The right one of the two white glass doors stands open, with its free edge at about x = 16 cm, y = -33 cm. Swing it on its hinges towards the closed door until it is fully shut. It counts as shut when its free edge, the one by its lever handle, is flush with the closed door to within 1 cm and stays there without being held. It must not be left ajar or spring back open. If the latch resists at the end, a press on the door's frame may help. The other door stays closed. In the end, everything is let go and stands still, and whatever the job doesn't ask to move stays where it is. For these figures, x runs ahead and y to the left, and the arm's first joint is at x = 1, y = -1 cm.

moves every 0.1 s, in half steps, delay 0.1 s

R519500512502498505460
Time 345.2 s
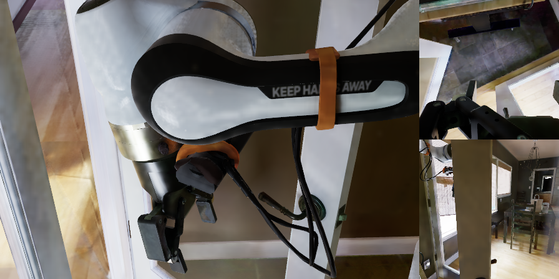C536 R497632369525597493459504409089e597571357

R535500525502496512460
R571502548504492521460
R601502571509490532460
R631504587512488541460
R648506594513486548460
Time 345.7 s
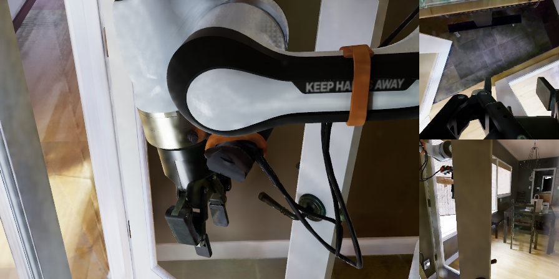C536 R504631375519598494461501408051e607574356

R657510597514484551460
R657516597514484551463
R650520599516484552473
R642520598516484552483
R634520601516484552493
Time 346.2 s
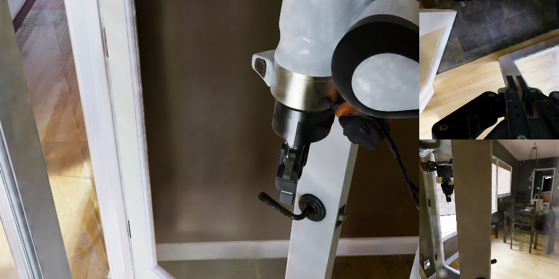C536 R531630394492600499468497405004e640594348

R629518603516484552500
R623516607516482552500
R618514610516482552500
R609510615517484550500e541634456
R603508619517484550500e525604460
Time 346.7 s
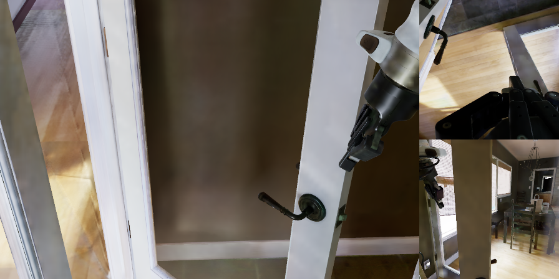C536 R557632415463593503478495403000e658621342

R598504627518486546500
R597500636517486543500
R589494639516486541500e506514511
R577492641515486538500e507492531
R564494631512492524500
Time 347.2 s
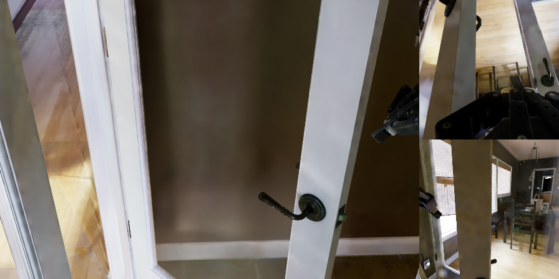C536 R574633437437577505489497401000e662636340

R553496620506496511500
R536494598e492428546
R526494586504498495500e489424543
R517496561503500493500
R512496539503500493500
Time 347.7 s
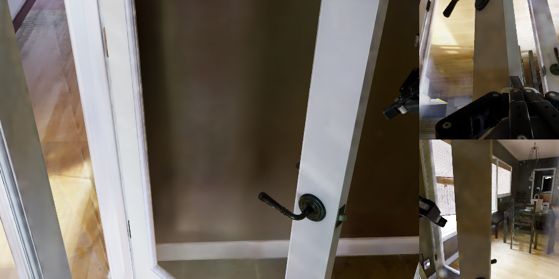C536 R583633454429570505492499400000e663633346

R507496525
R506496517
R504496512
R504496512
R503496510
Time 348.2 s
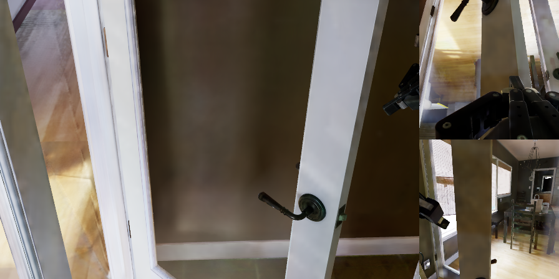C536 R584633457431572506491500400000e662628348

R501498507
hold
hold
hold
hold
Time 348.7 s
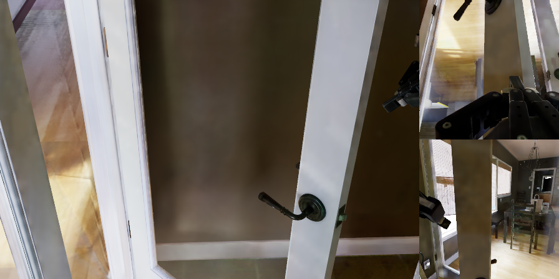C536 R584632459431572506492500400000e662626348

hold
hold
R484500513
R467500528
R446500539
R426502544
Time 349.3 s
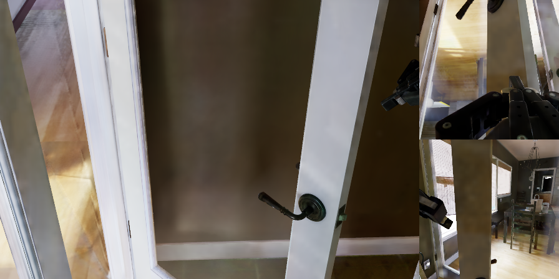C536 R582632460431572507491501400000e662625349

R421502535
R426502524
R439500508
R448500494
R455500478
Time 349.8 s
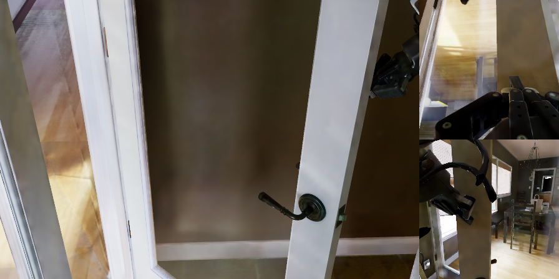C536 R571633466431572506493501400000e661620357

R455498467
R451496455
R448496447
R438498434
R424498420
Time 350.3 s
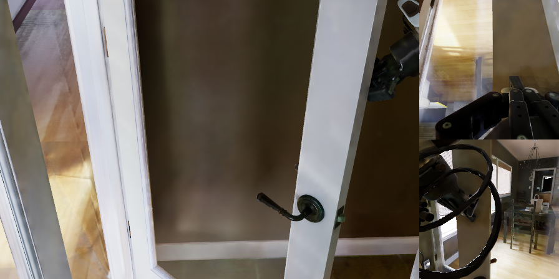C536 R565633463432573506492501400000e660619356

R408498407
R396496398
R382496390
R372498384
R364498383
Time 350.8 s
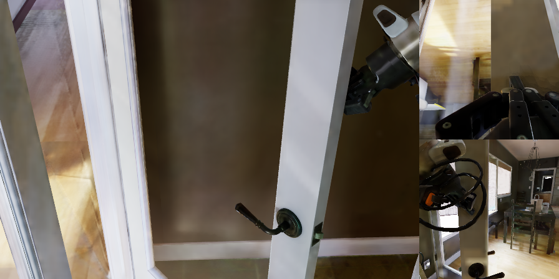C536 R550633451432574506492501400000e659618352

R362498382
R360498388
R358498392
R357490400
R356484403
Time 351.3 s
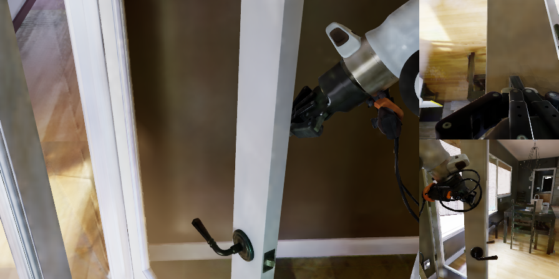C536 R526633433431572507491501400000e658614353

R353478409
R352474413
R349478420
R347480426
R347482437
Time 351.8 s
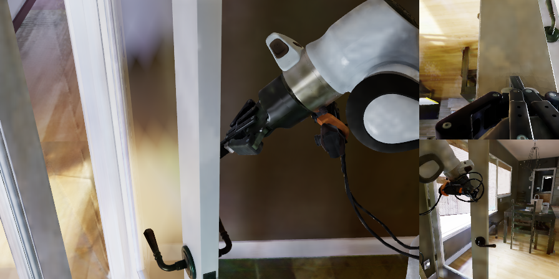C536 R500630419431572506492501400000e650602363

R347482445
R353482454
R357482458
R366484464
R373486467
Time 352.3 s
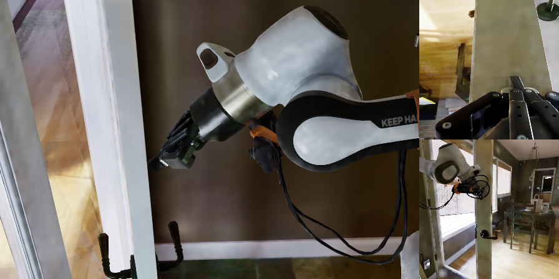C536 R475630411431572506492500400000e631585371

R384488473
R392490474
R404492477
R412490478
R422490480
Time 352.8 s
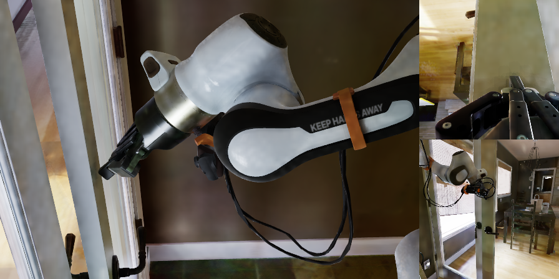C536 R457633409432573507491501400000e612575374

R428486480
R437484479
R444482478
R449478475498498506500
R450476474498498506500
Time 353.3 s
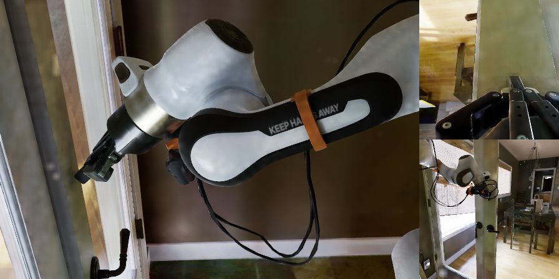C536 R448635410433574507490501400000e601573375

R457474472500498506500
R465474473500496506500
R474474474500496506500
R481474473498496506500
R485472473499496504500
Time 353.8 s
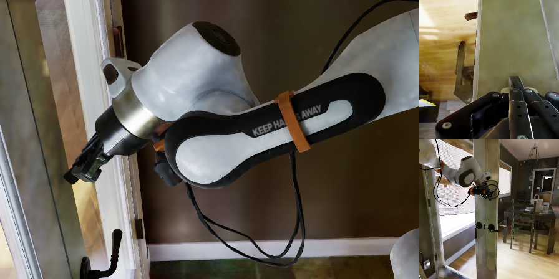C536 R444636410432573508490501401000e597572375

R487472473499496504500
R487472473499496504500
R489474474
R492476477
R493480480
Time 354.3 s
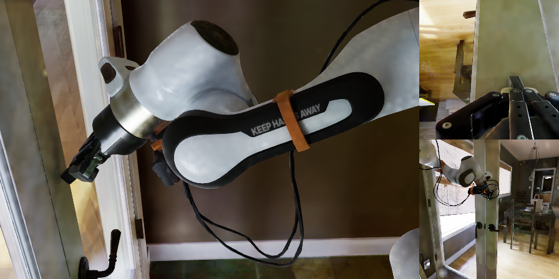C536 R443635409432573507491501400000e597572376

R495482481
R495486485
R497492490
R498496495
hold
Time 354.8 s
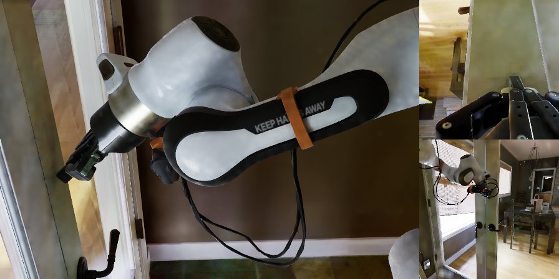C536 R442632407431572506492500400000e598572376

hold
hold
R519502501500500500540
R538500502500500500540
R572496503500500500540
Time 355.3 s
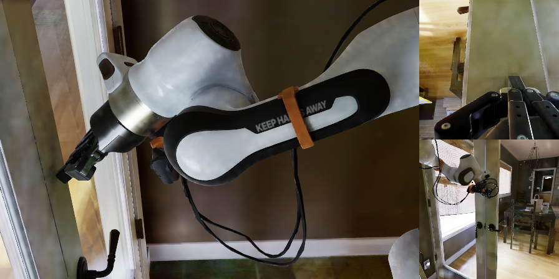C536 R442631407431572505492500400007e599572376

R602498504501502498540
R628502508501502496540
R646504511502502494540
R638506510502502494540
R624508509503500493540
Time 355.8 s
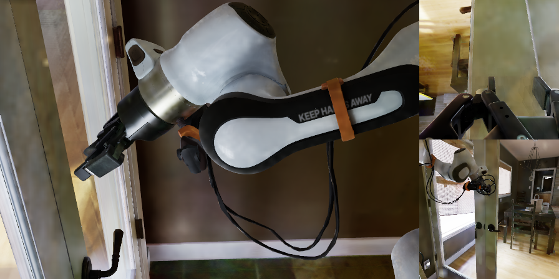C536 R454626407429570505492498400053e611575376

R593518505503500493531
R565528504505502493521
R545536505506502491512
R536540508506502490500
R532538513506502490500
